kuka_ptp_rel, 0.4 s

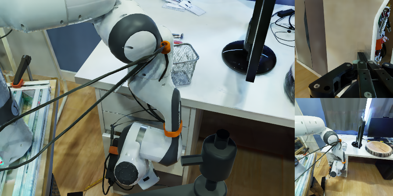R joints 18 92 -1 -96 132 127 -93, 369 231 -291, 25 69 -68, 26 62 74, 0. Camera 280 -536 708, 9 73 -68, 99 -12 0

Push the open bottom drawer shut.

PTP_REL {A1 1.13, A2 0.24, A3 1.01, A4 1.94, A5 0.63, A6 1.71, A7 0.56}
